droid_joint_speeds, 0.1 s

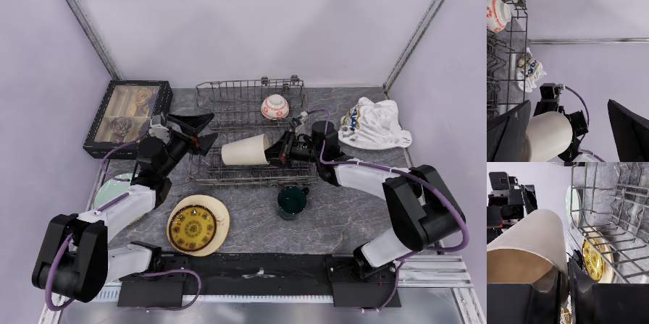R joints 23 92 42 29 -45 69, 298 -17 171, 32 91 -24, 1 -26 -97, 7. L joints -14 72 28 44 17 -90, 351 130 251, 85 -52 0, 0 0 100, 84. Camera -109 15 853, 49 3 -87, 1 -100 -3

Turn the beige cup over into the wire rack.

[-0.06, 0.34, 0.14, 0.52, -0.04, 0.42, 1.00, 0.00, 0.00, 0.00, 0.00, 0.00, 0.00, 0.00]
